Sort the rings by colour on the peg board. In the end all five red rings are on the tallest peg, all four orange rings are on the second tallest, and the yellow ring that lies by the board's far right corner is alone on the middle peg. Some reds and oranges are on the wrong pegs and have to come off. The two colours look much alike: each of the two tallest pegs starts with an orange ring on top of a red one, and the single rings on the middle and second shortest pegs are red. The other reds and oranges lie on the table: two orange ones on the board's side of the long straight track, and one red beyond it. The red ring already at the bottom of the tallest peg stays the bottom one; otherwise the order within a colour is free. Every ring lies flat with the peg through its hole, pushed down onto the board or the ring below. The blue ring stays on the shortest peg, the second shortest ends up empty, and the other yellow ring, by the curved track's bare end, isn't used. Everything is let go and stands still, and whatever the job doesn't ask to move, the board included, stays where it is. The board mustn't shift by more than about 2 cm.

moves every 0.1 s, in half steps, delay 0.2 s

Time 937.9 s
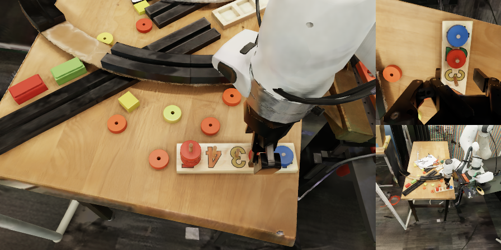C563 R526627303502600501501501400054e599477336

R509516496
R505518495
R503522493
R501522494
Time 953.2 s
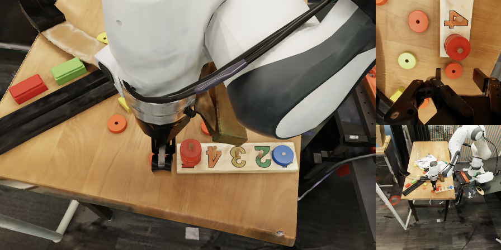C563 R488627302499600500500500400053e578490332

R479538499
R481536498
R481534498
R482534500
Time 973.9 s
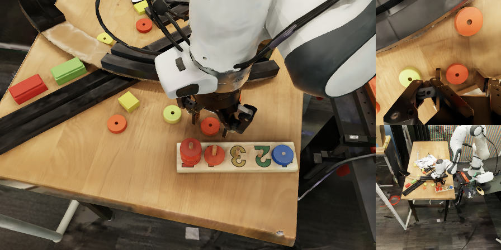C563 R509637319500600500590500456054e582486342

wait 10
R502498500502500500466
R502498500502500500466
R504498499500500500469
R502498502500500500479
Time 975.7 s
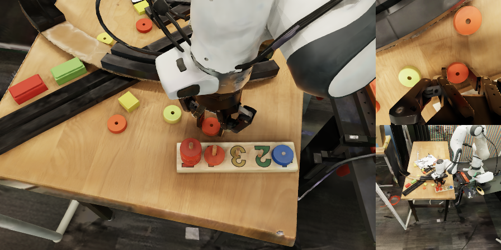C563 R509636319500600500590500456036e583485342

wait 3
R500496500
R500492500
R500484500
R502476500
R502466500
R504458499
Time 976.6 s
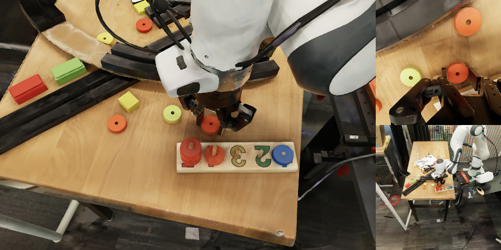C563 R509635319499600500590501455036e584485342

R505448497
R507442494
R508440490498514498490
R510442490498530498490
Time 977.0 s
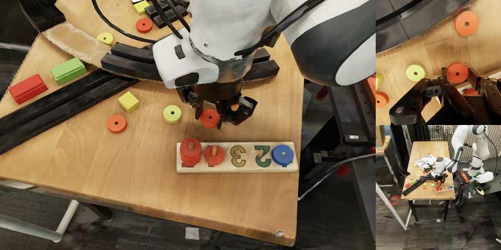C563 R508630320499600501589502455036e587482342

R510448479498544498490
R511454469498550498490
R512464454496552499490
R512472446495554497490
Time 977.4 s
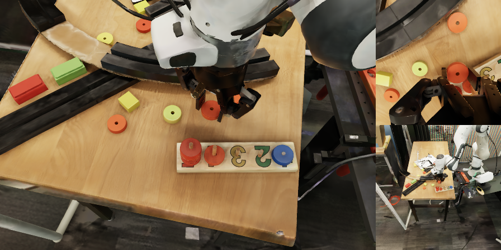C563 R508621319499600502582502443036e594479342

R512484444495556497490
R510492444497556497490
R506500447497556497490
R503506452498554498490
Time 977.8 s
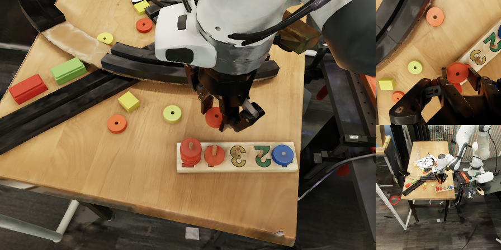C563 R510617312499600501564502424036e597478340

R498506466498540498490
R494512473500540498490
R491518479500540498490
R488518482500534498490
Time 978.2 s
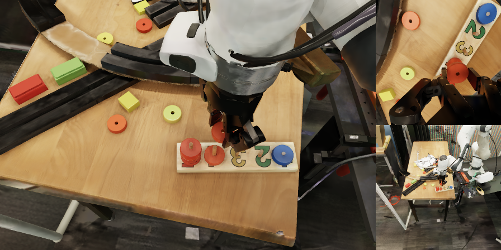C563 R512617306499600500544501410036e598478339

R487524487500536498490
R485528489500538498490
R484528491500534498490
R482530492500538500490
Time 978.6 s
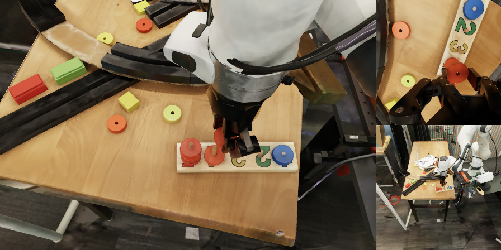C563 R513617304499600500527500404036e598478338

R482530492498542500490
R482528492498532502490
R479526490498520502490
R481522490498510502490
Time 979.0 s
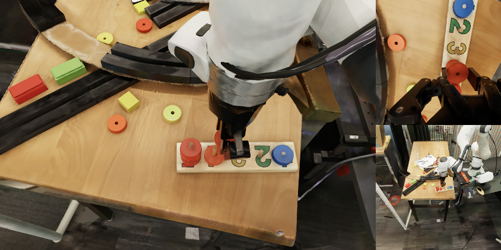C563 R513619304501600500507500400036e596478337

R482518492
R482516492
R480516492
R482516492
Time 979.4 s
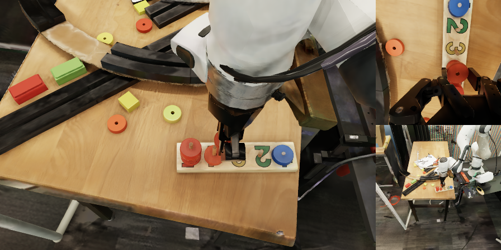C563 R513620304501600500502500400036e595479337

R484516493
R488512494
R491506498
R496502499
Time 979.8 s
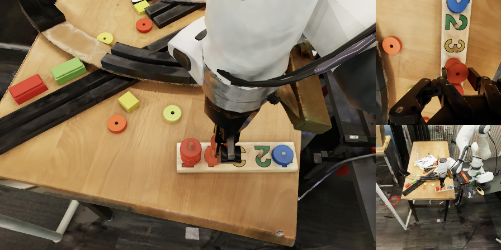C563 R511622303500600500501500400036e594480337

hold
R502496502
R502496502
R502496502
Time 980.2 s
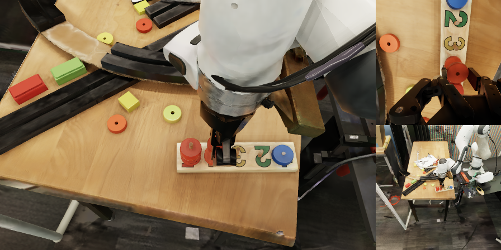C563 R510623303500600500501500400036e592480336

R502496502
R502496502
R502496502
R502496502
R502496502
R502496502
R504496501
R504498501
R504498501
R504500501
R504500501
R504500501
R504500501
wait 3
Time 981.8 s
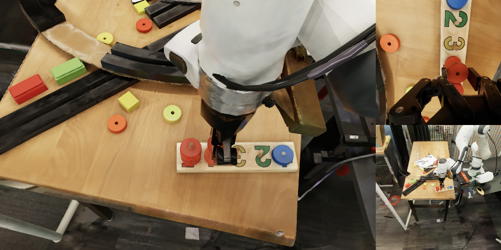C563 R510622303499600500501500400036e593480336

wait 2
R496500501
R492502502
R492502502
R492502502
R492504500
R492504500
R492506500
R492508500
R494508499
R493510497
R493510497
R493510497
R493512497
R493512497
R493512497
R493510497
R495508497
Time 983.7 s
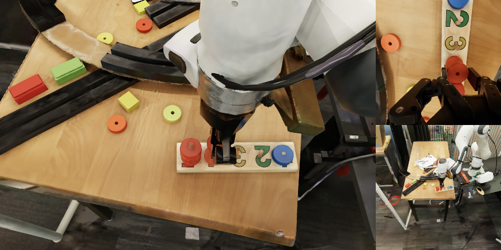C563 R510623303500600500501500400036e592480336

R498508498
R500510498
R500510498
R498510498
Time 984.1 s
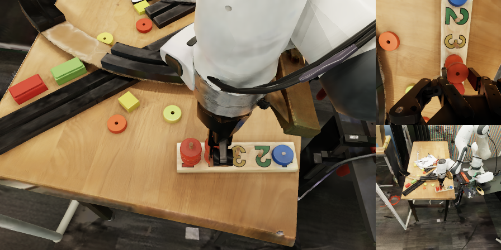C563 R509624303500600500501500400036e591481336

R495510497
R495508497
R495510497
R495510495
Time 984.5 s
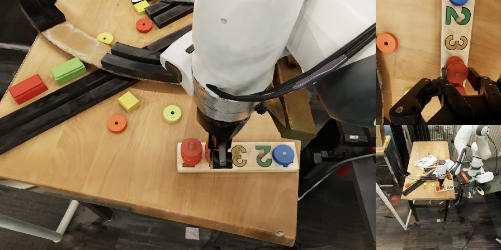C563 R509627303501600500501500400036e589482336

R495508495
R497508497
R500510498
R502508498
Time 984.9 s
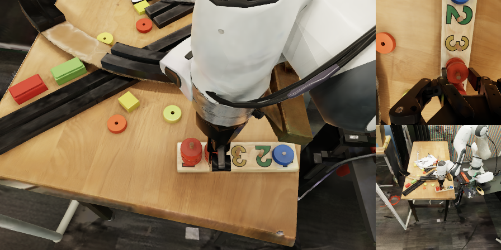C563 R509629303501600500502500400036e587483335

R502504498
hold
R502498498
R502498498
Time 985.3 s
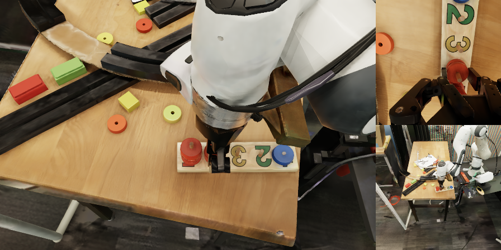C563 R509631303501600500502500400036e586484335

hold
hold
R504498499
R504498499
R504498499
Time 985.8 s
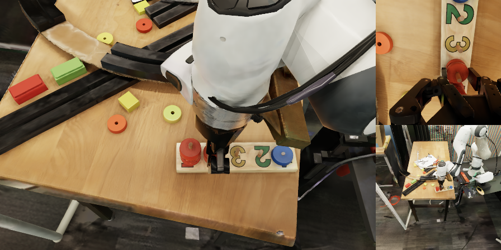C563 R509631303500600500501500400036e586484335

R504492499
R504486499
R504486499500500500518
R504486499500500500518
R504486499500500500518
R504486501500500500510
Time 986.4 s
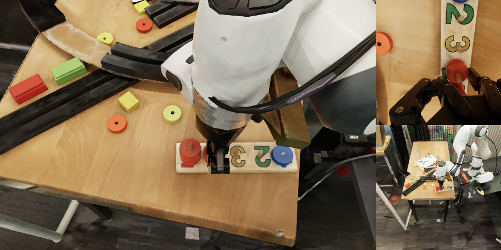C563 R509631303500600500501500400040e586484335

R502486502
R503486503
R505488503
R507492503
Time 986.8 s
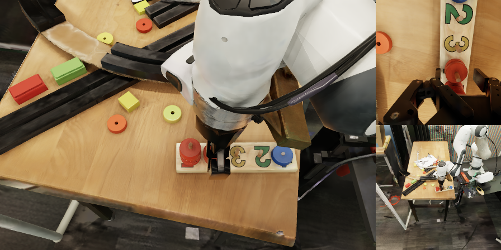C563 R509630302499600500501500400054e586484335

R507496503
R507498503
R504500501
hold
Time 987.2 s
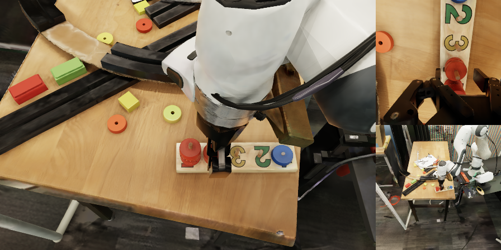C563 R509629302499600500501500400054e587483335

R502496500
R500490500
R500476500500516498500
R500466500500532500500
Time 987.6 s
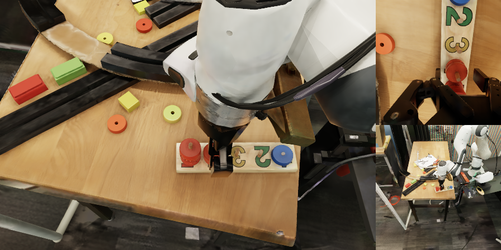C563 R509629303499600500501500400054e588483335

R502454508500544500500
R504448518498550500500
R512450536498552500500
R520454553498554500500
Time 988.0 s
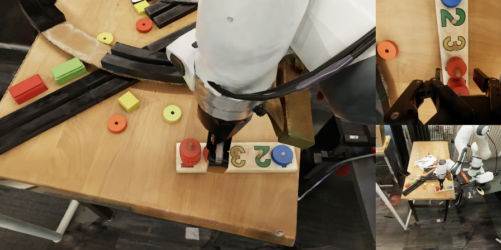C563 R509625304500600501486501401054e591481336

R530464567498554500500
R534472576498554500500
R535482580498554498500
R535490582498556498500
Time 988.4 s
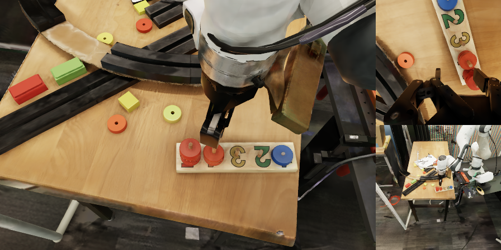C563 R511618312499600501461500408054e597478338

R533500581498556500500
R530506577498556500500
R524516568498554502500
R518524560498554502500
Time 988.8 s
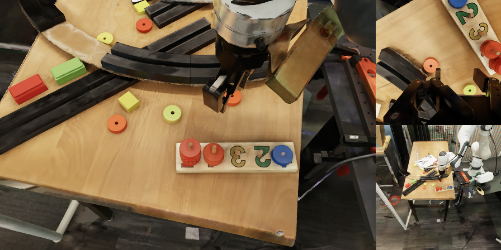C563 R516617324501600501437501422054e603475342

R508534545499554504500
R504544534499554506500
R496554519499554506500
R490562510499554506500
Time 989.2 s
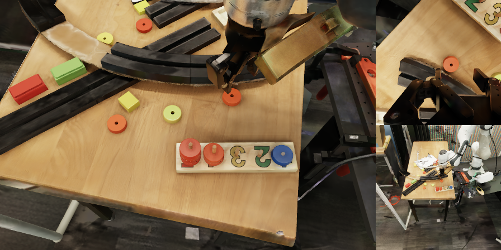C563 R521620334502600501418502443054e604475344

R484552504499538504500
R482552502499538504500
R480548501499538504500
R479542499499534504500
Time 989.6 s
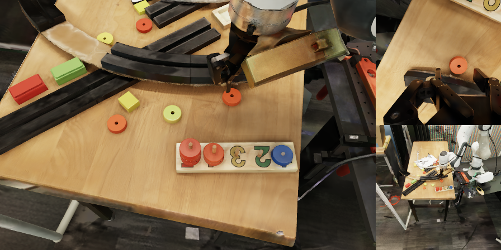C563 R523626335502600501407502464054e601476344

R479540499499534504500
R479536497499534504500
R477534497499534504500
R477528497499524504500
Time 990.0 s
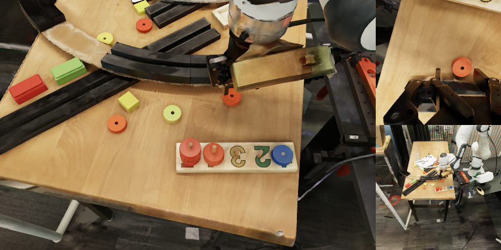C563 R523630336502600500402502481054e597478343

R475528498499516504500
R475530498499508504500
R475526498501504504500
R475524498
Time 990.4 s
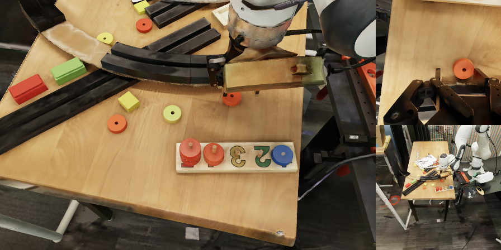C563 R523633336502600500400501492054e595479342

R475522498
R475520498
R475518499
R477516499
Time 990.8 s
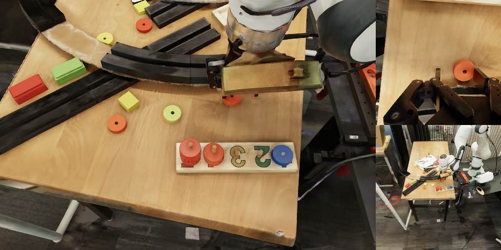C563 R523634336502600500400502493054e593479342

R477514499
R477514499
R479514499
R485510499
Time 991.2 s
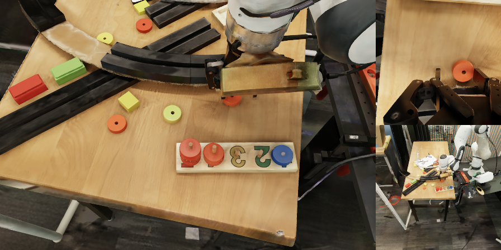C563 R522635336501600500400501493054e592480341

R492506500
hold
hold
R502496500
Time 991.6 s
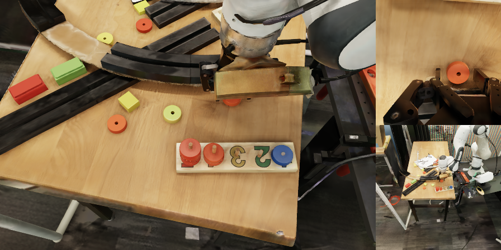C563 R520637336500600500400500493054e590481340

R504496499
R504496499
R504496499
R504496499
R504496499
R504496499
R504496499
R504496501
R504496501
R504496501
R504498501
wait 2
